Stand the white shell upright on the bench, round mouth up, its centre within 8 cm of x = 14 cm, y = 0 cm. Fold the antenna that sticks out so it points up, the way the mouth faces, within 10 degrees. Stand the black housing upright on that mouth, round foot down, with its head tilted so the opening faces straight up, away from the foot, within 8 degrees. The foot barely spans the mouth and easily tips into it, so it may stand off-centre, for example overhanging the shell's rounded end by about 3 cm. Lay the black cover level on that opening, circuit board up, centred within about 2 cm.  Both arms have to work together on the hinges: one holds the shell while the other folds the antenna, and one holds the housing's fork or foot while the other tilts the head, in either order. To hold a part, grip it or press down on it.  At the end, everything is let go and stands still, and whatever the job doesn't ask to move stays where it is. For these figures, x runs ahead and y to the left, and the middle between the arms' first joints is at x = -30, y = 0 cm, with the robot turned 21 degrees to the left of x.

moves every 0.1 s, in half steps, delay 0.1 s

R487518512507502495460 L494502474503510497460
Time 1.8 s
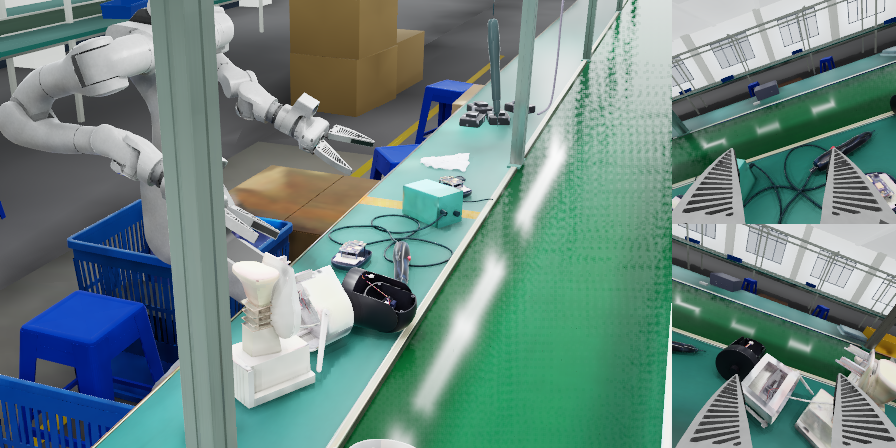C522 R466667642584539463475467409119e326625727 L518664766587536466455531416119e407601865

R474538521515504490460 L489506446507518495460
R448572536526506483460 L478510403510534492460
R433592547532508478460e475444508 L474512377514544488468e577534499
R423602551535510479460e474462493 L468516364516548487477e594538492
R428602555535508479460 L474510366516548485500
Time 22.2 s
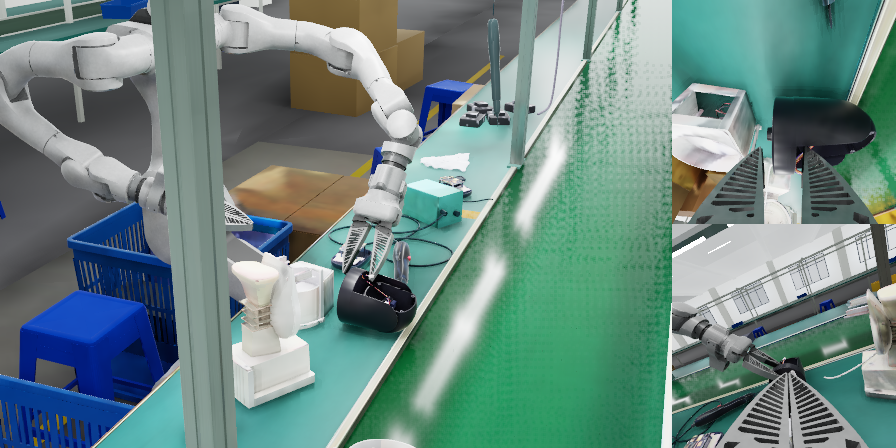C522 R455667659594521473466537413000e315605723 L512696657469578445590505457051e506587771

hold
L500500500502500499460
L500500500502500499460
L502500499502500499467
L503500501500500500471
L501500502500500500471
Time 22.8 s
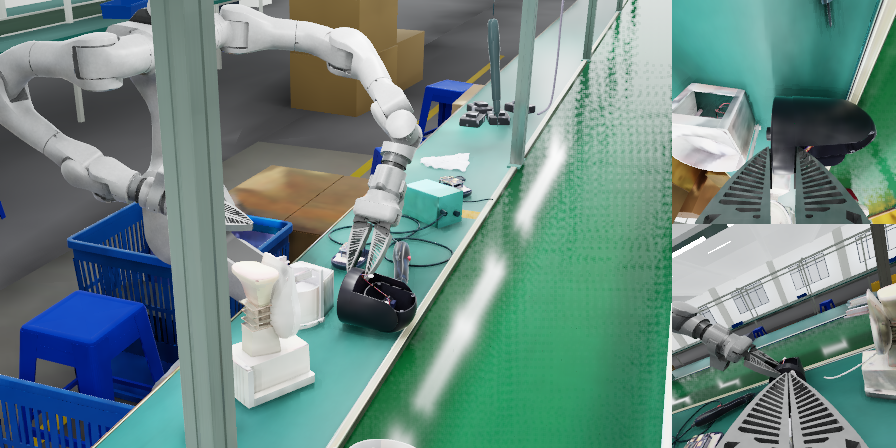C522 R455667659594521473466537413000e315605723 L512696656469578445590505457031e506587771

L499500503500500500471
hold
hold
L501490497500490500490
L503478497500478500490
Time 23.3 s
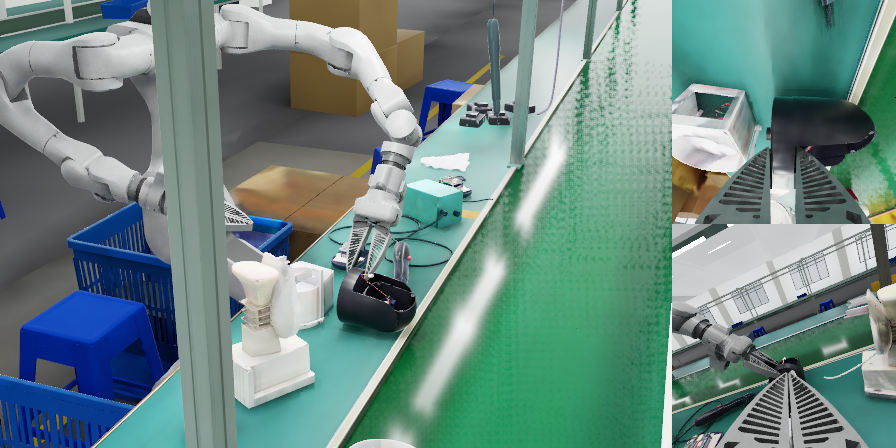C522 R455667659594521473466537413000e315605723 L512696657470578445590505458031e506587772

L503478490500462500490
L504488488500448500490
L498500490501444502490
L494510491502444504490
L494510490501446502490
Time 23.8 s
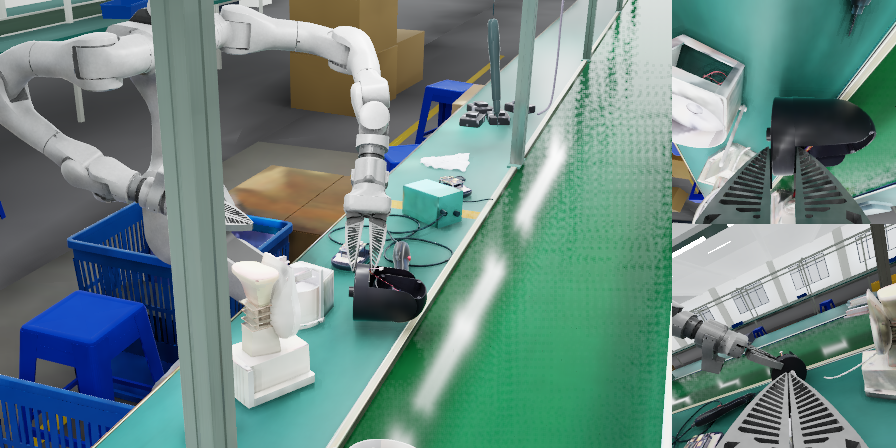C522 R455667659594521473466537413000e315605723 L515691652495577437600504497031e508588780

L491512489501446502490
L490510485501446502490
L489506479499444503490e483578468
L488504475497444503490e477580455
L480512478498444505490
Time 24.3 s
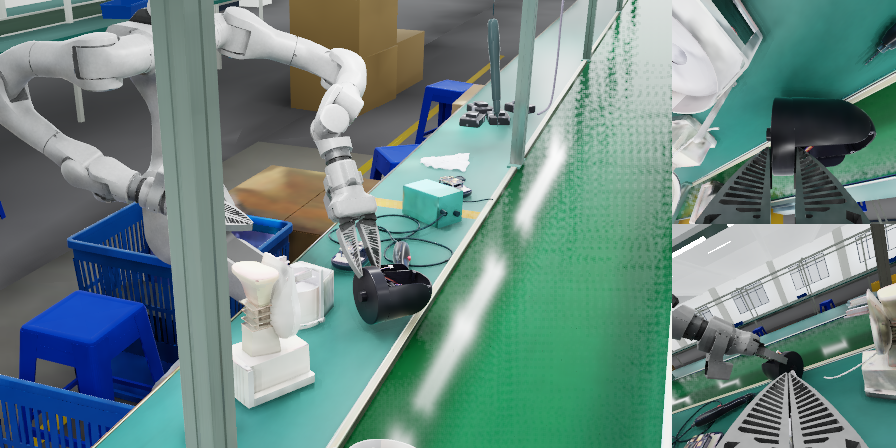C522 R455667659594521473466537413000e315605723 L518692649528577443588503547030e506601777

L480510478498450505490
L485508480497456503490
L487510488497472503490
L488508492497484503490
L498506496498490501490e497488482
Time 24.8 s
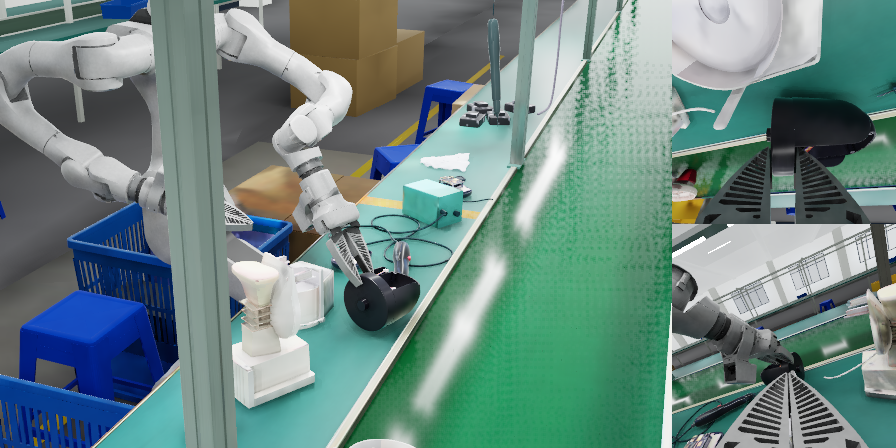C522 R455667659594521473466537413000e315605723 L516694646545578455567504574030e500613765

L498502496500492500490e502478484
L505492496
L503494497
hold
hold
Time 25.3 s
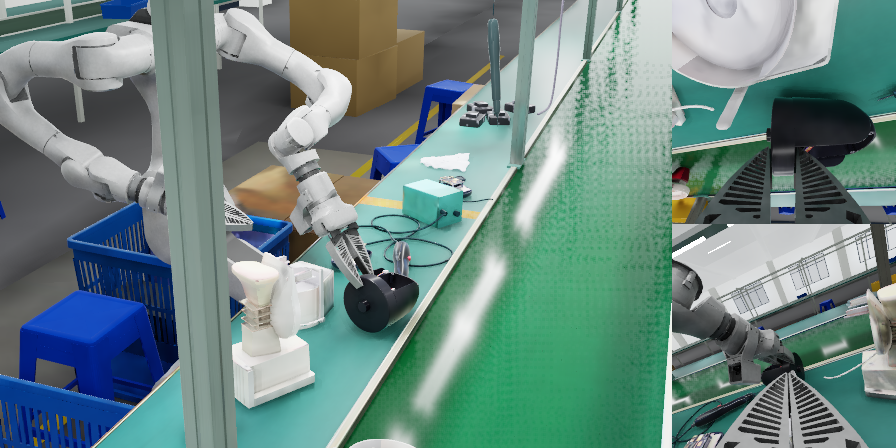C522 R455667659594521473466537413000e315605723 L516695645547577457564504577030e499611763

hold
hold
hold
R500500500500500500540 L500502500500500500521
R500500500500500500540 L500504500500500500521
R500500500500500500540 L500506500498500501520
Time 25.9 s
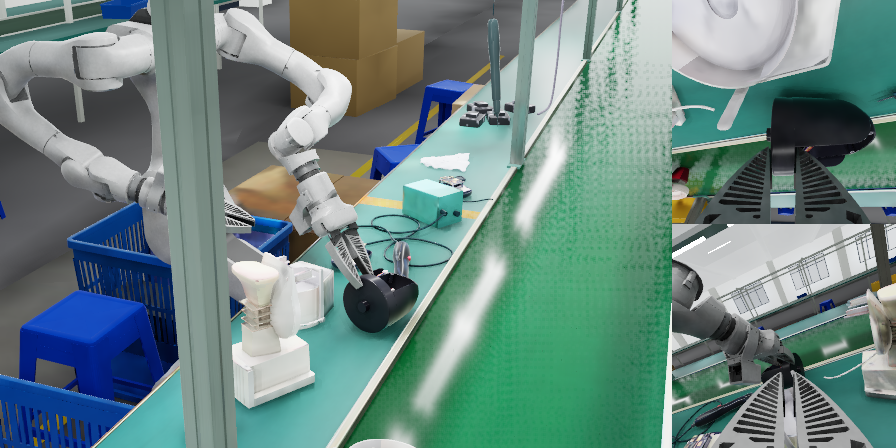C522 R455667659594521473466537413024e315605723 L516695646547578457563505577038e499610763

R500500500500500500523 L498506501498502501505e506482498
R500500500500500500514 L491484506e512468502
R500500500500500500505 L487448501
Re508500514 L485428521497516499500
Re509500516 L485420543499530498500
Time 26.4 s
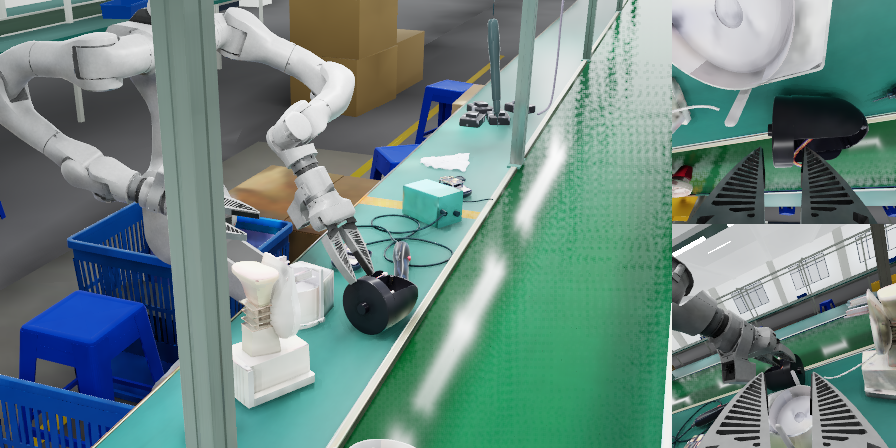C522 R455667659594521473467537413058e315606723 L513690648545578456565505576050e502605766

R500496478498500501500 L496432554498544496500e539418607
R502492462497500503500 L497448551497554497500e529416618
R549498467494502511500 L504454559498556496500
R596506476490502519500 L505456561498556496500
R623504484489500520500 L499458556499556498500
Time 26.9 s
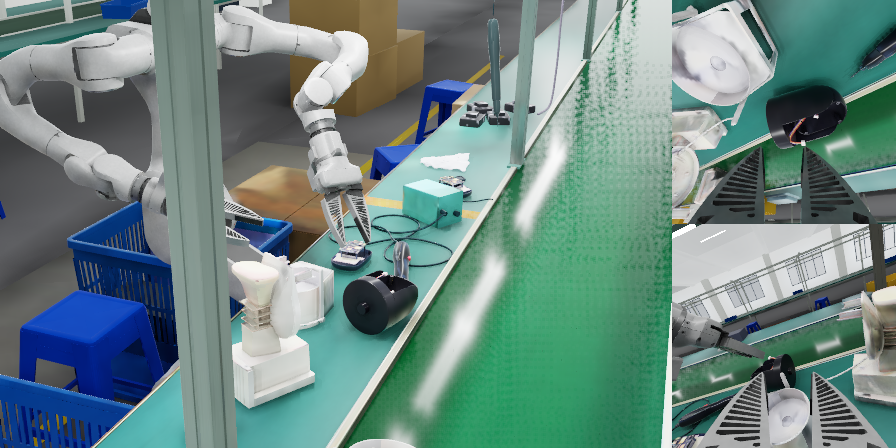C522 R460669652591527470462531413058e318613721 L511676660525576440590504543050e508589789

R628502485487500521500e585666459 L495462556499556498500
R628506487487500521500e620672455 L487462553499556498500
R628508487486500519500 L481464553500554500500
R627516489486500519500 L474464547500554500500e488480539
R625524490485502521500 L472466544501554497500e491484525
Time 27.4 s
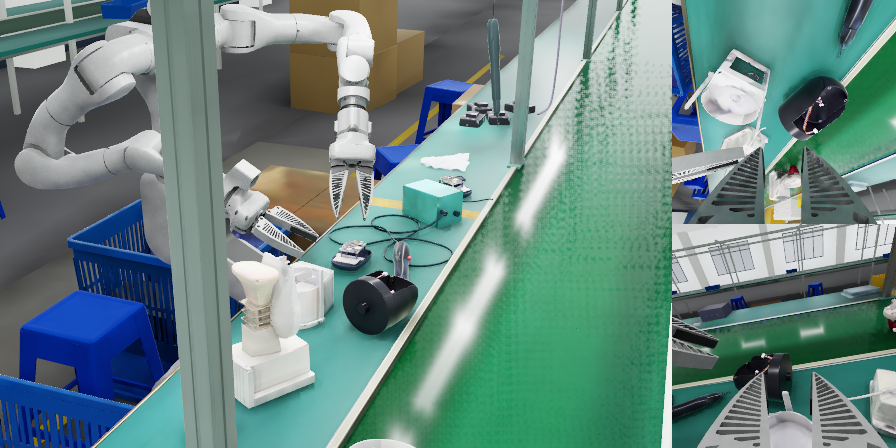C522 R489676649583543465456513411058e341649711 L508666671495574433600502494050e506578807

R614522493488502518500 L463470543502554499500
R602516495491500515500 L461464537500556500500
R573512498493500509500 L468464532498550501500
R548504502496500506500 L470468527498544501500
R523502504 L476480521500532500500
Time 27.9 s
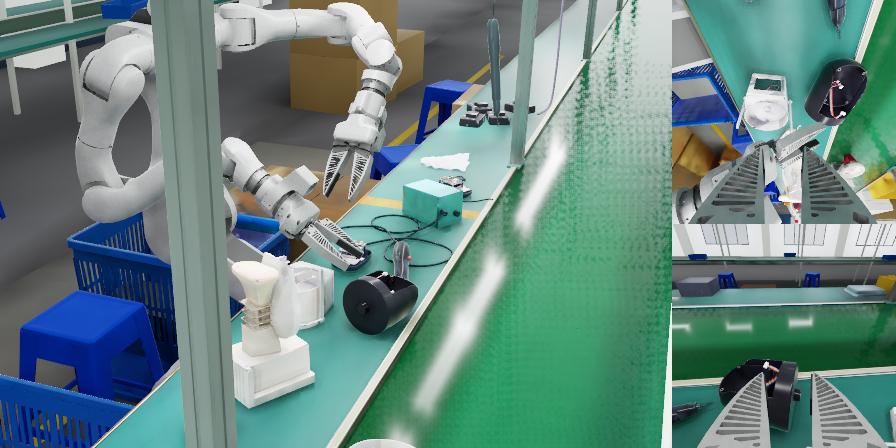C522 R510683647576551460454497411058e373664704 L500658680467574442587500451050e505574809

R510498504 L482486514500522500500
R505498507 L489496511503510501500
R505500507 L493500509
R505500507 L493502509
R505500507 L493504509
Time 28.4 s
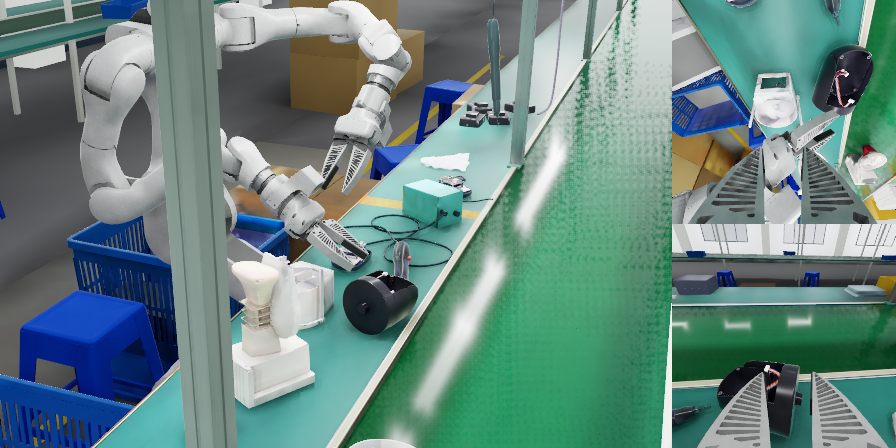C522 R512683647575552459454496411058e376665704 L499655681461574445581498441050e505573807

R502500506 L493504509
L494504511
L497504508
L498504505
L499502503
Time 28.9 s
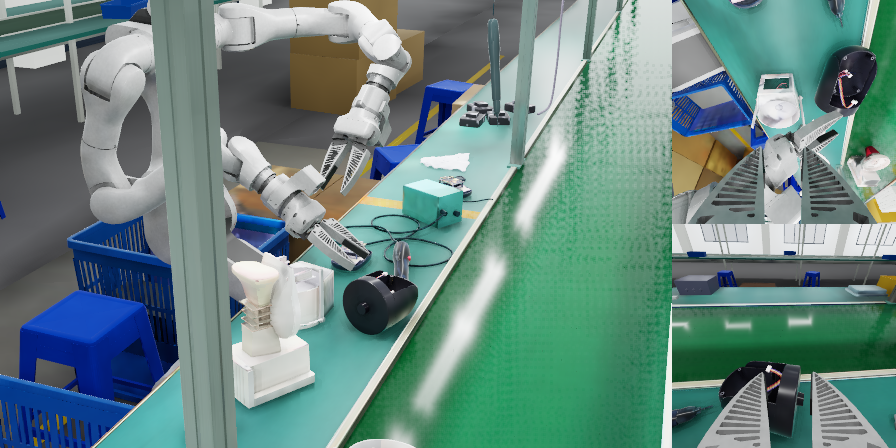C522 R512683648575552460454497411058e377665704 L498656682460574446580500441050e505573807

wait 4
R507516495
R515532490
R522546480
R524552475
R520538479
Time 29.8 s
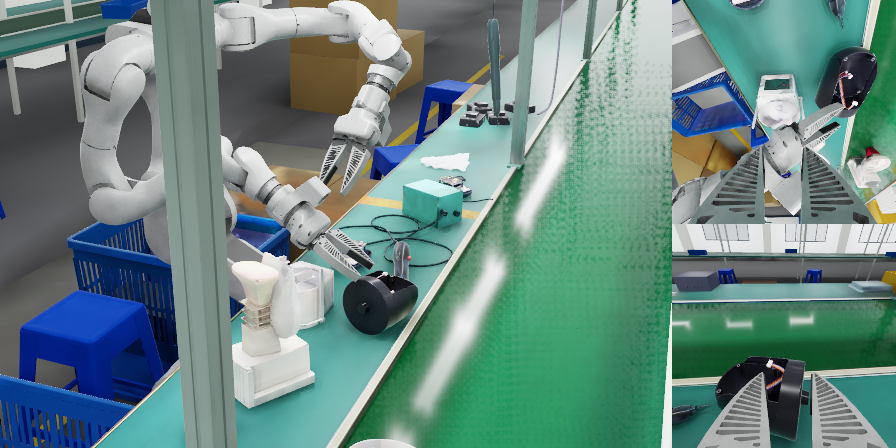C522 R516690647575553461455497411058e376665703 L498656682460575446580500441050e505573807

R512522482497500499500
R507506486
R502500488
R503496490
R501496491
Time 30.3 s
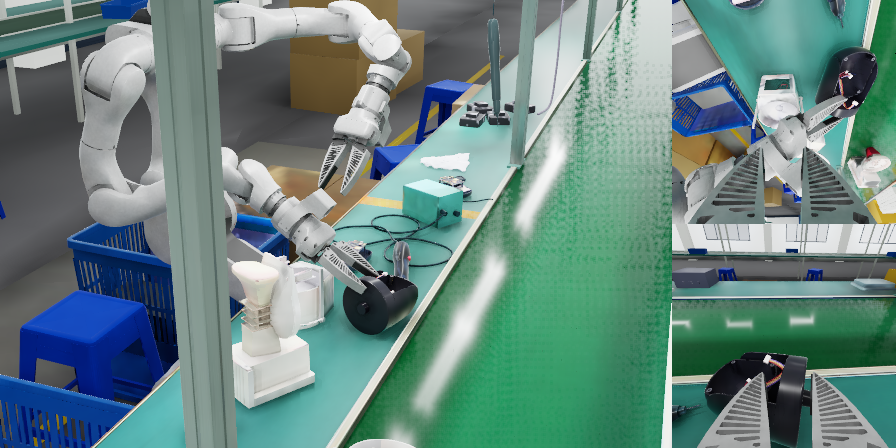C522 R518695646576552461455497411058e377665701 L498656682460575446580500441050e505573807

R501496491
R501496491
R500496494
R500498496
hold
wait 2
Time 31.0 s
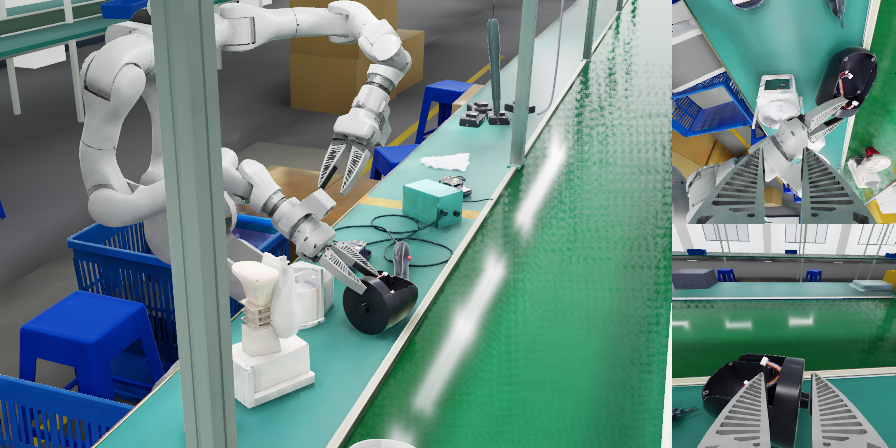C522 R518694645576552460455497411058e377665701 L498656682460575446580500441050e505573807

hold
R500500500500500500460
R500500500500500500460
R500500500500500500461
R500500500501500502469
R500500500501500502469
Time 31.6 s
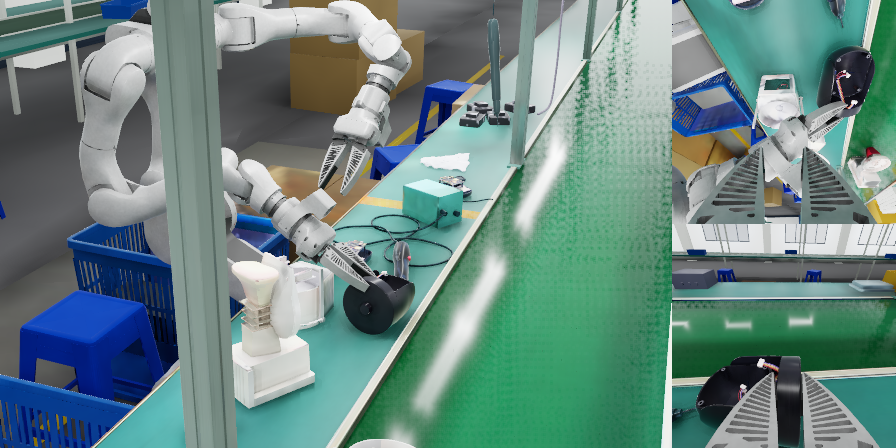C522 R518694644576552460455496411032e377665701 L498656682460575446580500441050e505573807

R498500501500500500469
hold
hold
hold
hold
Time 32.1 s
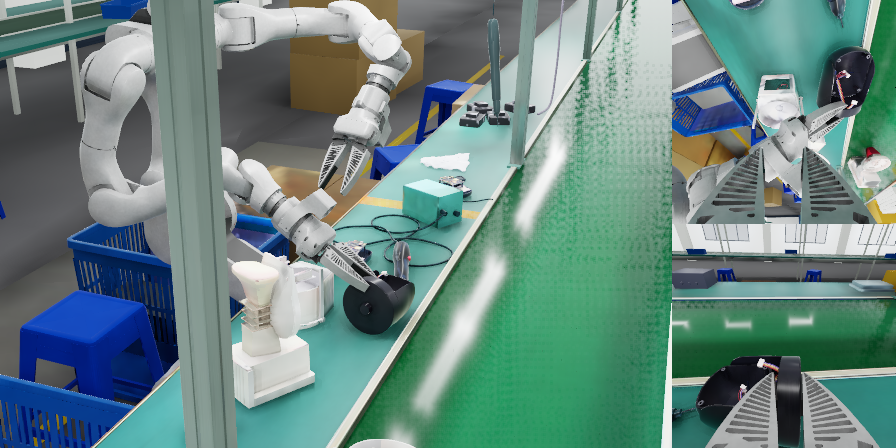C522 R518694644576552460455496411032e376665701 L498656682460575446580500441050e505573807

R497478499508500493490
R494458496514502486490
R485438491524504473490
R479428491533504465490
R465442488539504463490
R458458493541504464490
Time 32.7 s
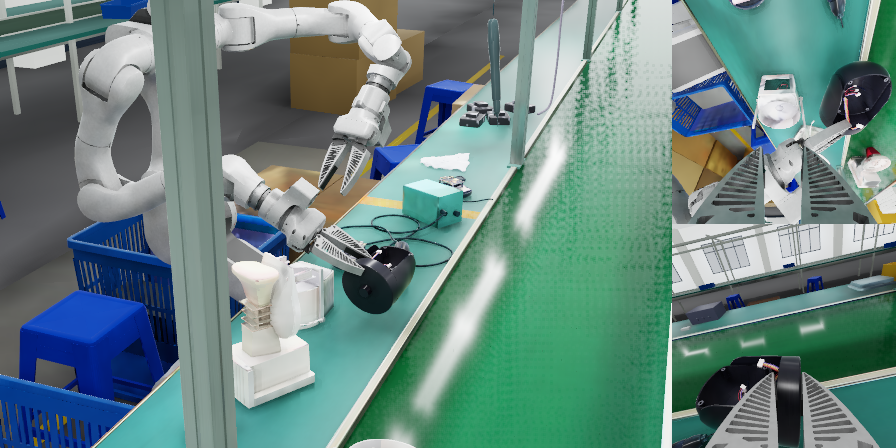C522 R515681642584543467455523414032e372663706 L498656682460575446580500441050e505573807

R453468491542504466490
R453468491541504464490
R452470487541506464490
R452476487542506466490e461480520
R442482491543506467490e447478513
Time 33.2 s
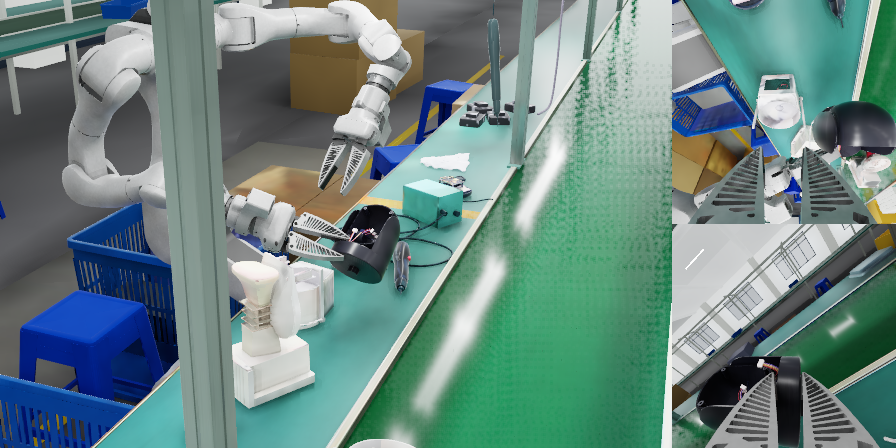C522 R504671639595523477468565431032e363658716 L498656682460575446580500441050e505573807

R429492490539504469490
R407510499542506470490
R389522504545506473490
R376538509544506476490e412444516
R372546515541504479490e402442503
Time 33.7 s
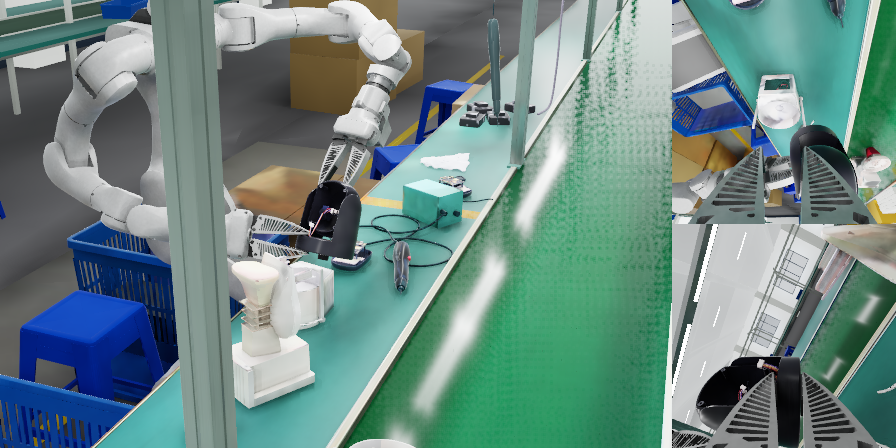C522 R483669639598503478489592463032e352650722 L498656682460575446580500441050e505573807

R390572521536504483490
R410582524534504484490
R457584522526504485490e486500486
R495582526519502488490e498516475
R508556514509502494490
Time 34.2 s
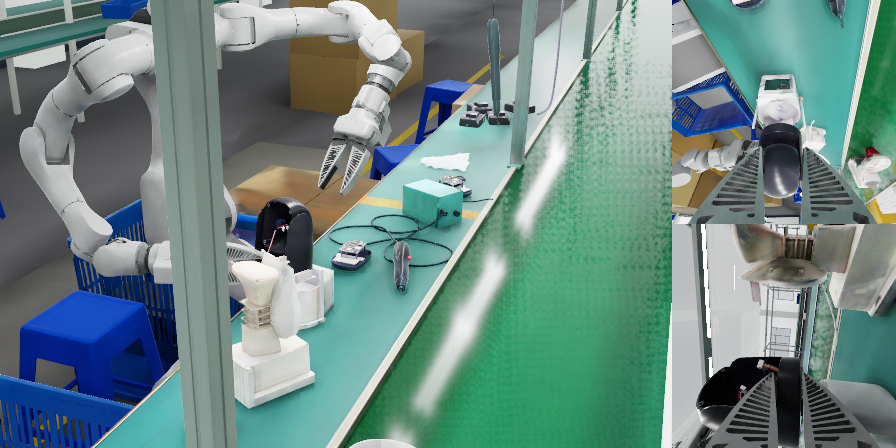C522 R463686644597494475504599490032e340644722 L498656682460575446580500441050e505573807

R509532505505502496490
R506512504
R504504505e496504491
R503498503e494500491
hold
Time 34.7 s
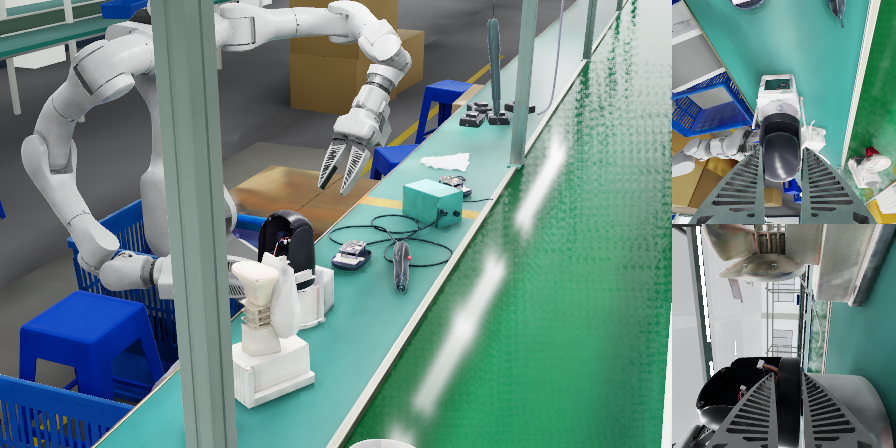C522 R464692645596492474506600493032e341646719 L498656682460575447580500441050e505573807

hold
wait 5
R499502498500496500490
R498506496501492502490
R498508494501490502490
R500506494500494500490
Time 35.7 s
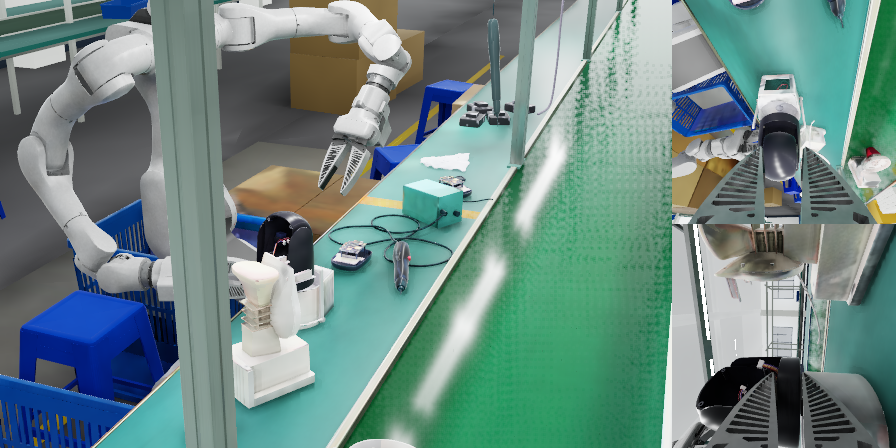C522 R463693645597493477506600494032e340647717 L498656682460575447580500441050e505573807

R502506495
R503506497
R501508497
R502510499
R504510498
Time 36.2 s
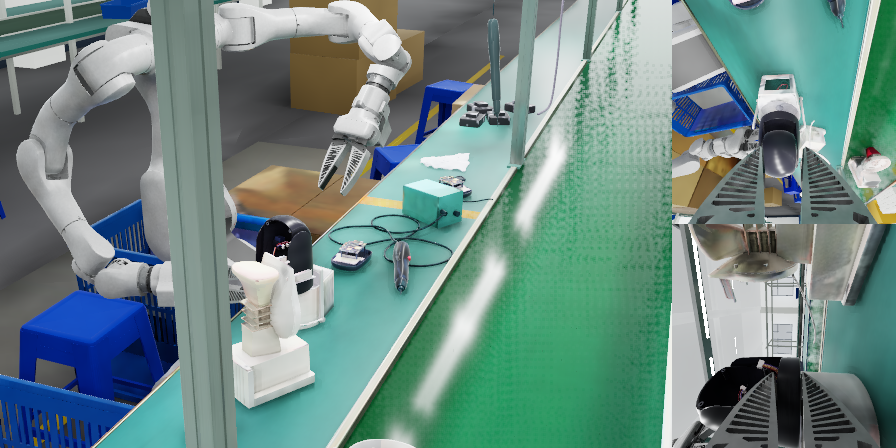C522 R463695645597492478507600495032e340648714 L498656682460575447580500441050e505573807

R504512498e498504490
R500500500500500500490
hold
hold
hold
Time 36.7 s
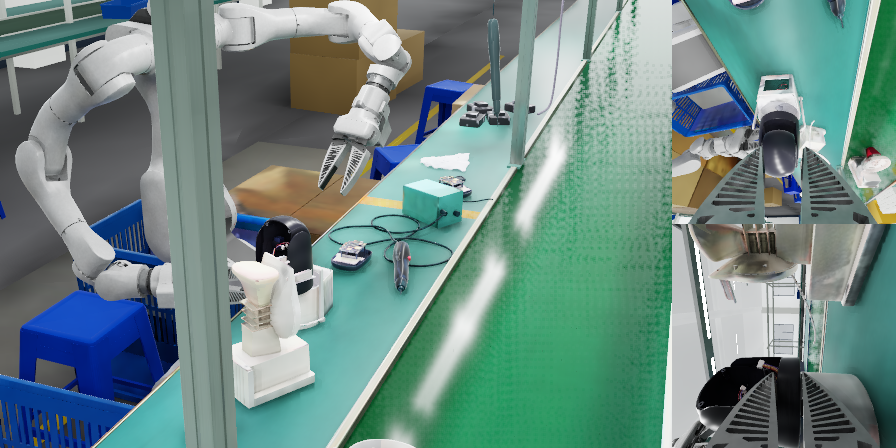C522 R463695645597492478508600495032e340648713 L498656682460575447580500441050e505573806

hold
L484500481500500500460
L467502462500500500460
L444500426497500499469
L427500405497500499494
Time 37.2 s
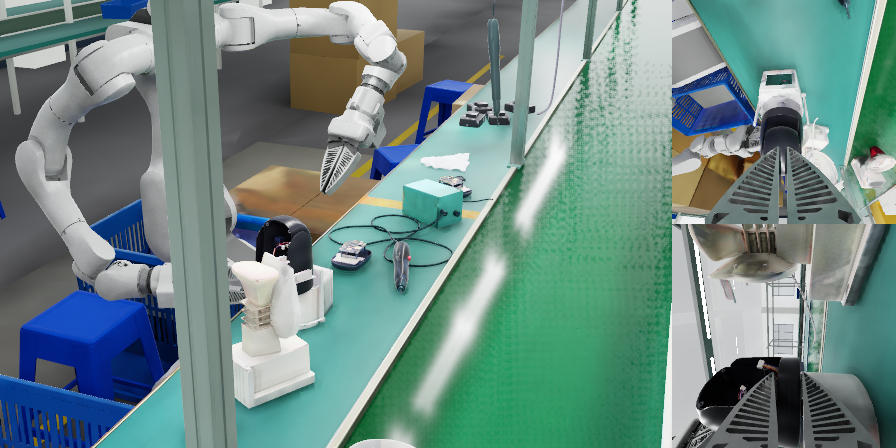C522 R463695645597492478507600495032e340648713 L493656677460575447580501440003e506573802

L415502397
L415504397
L417504398
L417504398
L447524433
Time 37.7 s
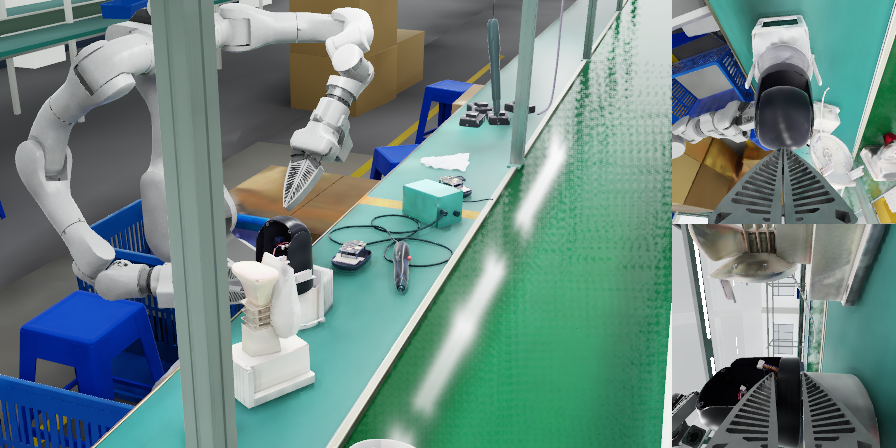C522 R463695645597492478507600495032e340648713 L472657653460574447580500440000e507574783

L476544469
L516538508
L538514530
L551522546
L546530548
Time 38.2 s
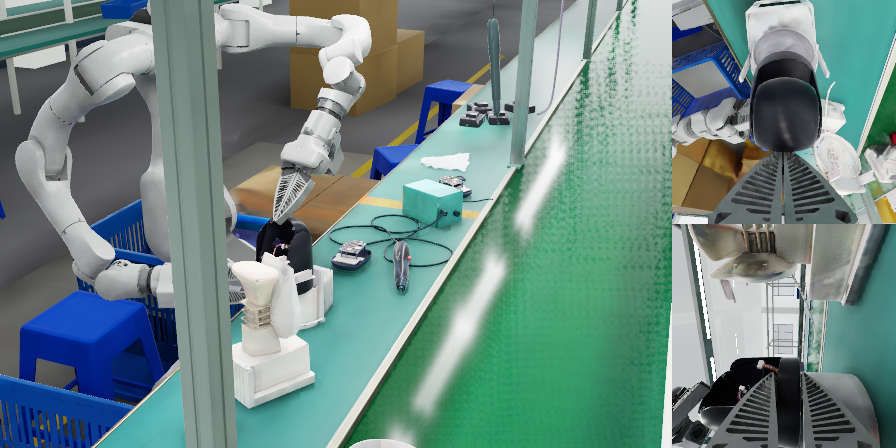C522 R463695645597492478507600495032e340648713 L471663652460574446580500440000e507578779

L530532537
L525534529
L514526518
L508518510
L502508504
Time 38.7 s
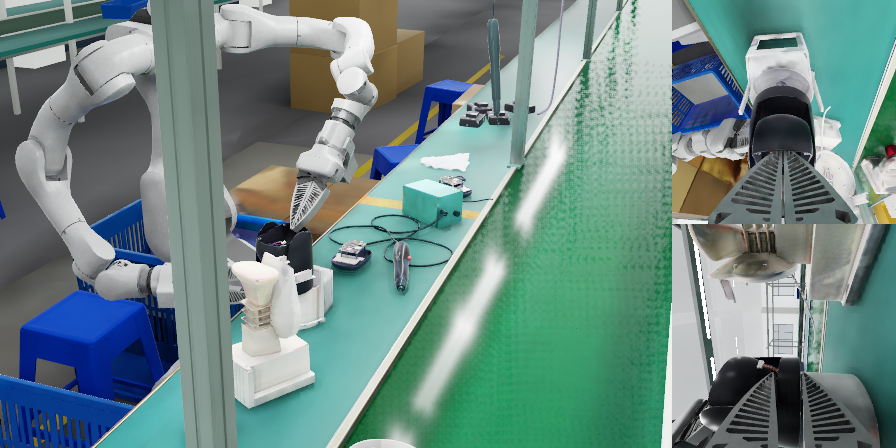C522 R463695645597492478507600495032e340648713 L478670659460575446580500440000e508581786

L501504502
hold
hold
L501480502500498500540
L503458503502498499540
L534468540510492494540
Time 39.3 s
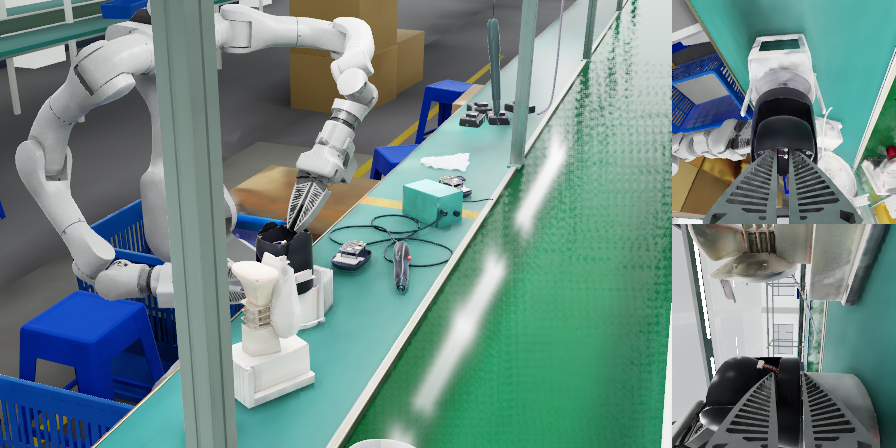C522 R463695645597492478507600495032e340648713 L478669660460575447580500441023e508580787

L558490580519488488540
L562522604519490488531
L553542608513492490515
L552554611510492494500
L552554611510492494500
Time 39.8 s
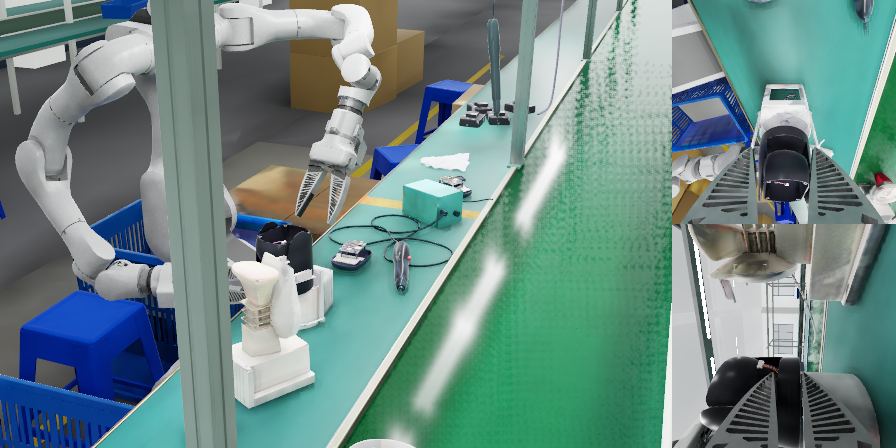C522 R463695645597492478507600495032e340648713 L489673681470584454584501446074e507574799

L548552608510494494500
L547550606509494494500e480518573
L547548604509494494500e477520572
L542554608509494496500
L540556609509494496500
